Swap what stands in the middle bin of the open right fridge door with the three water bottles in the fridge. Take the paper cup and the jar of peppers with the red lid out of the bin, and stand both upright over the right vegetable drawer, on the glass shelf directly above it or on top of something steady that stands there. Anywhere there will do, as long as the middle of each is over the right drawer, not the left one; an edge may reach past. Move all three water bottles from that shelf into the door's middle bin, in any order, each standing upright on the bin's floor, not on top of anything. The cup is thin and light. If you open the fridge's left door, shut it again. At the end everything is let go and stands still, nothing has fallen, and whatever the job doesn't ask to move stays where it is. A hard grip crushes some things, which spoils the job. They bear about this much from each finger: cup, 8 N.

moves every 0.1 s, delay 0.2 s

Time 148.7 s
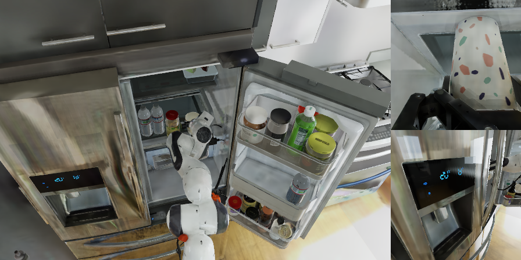C547 R494793539484556581402500481078e502750374

hold
hold
hold
hold
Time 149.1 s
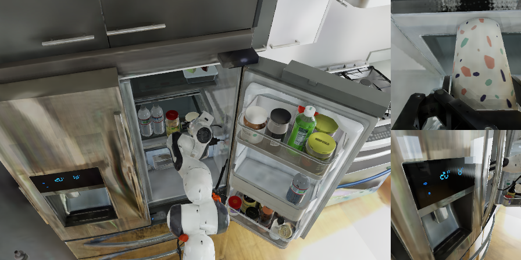C547 R495793539485556581402501481078e502750374

hold
hold
R500499499499501501510
R500499499499501501510
R500499499499500500507
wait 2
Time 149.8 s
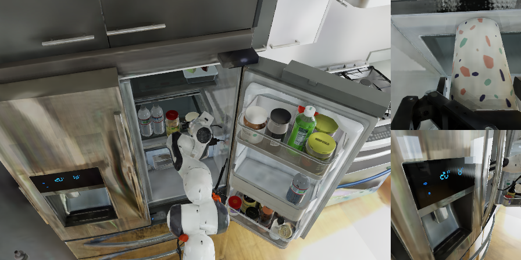C547 R495793539485556581402500482088e502750374

hold
hold
hold
hold
hold
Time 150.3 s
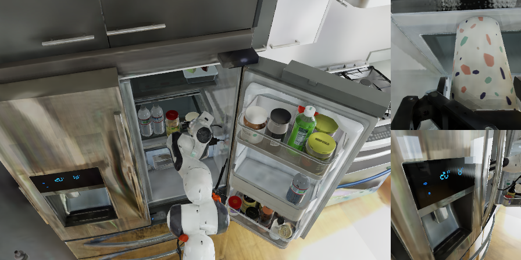C547 R495793539485556582402500482088e502750373

hold
hold
hold
hold
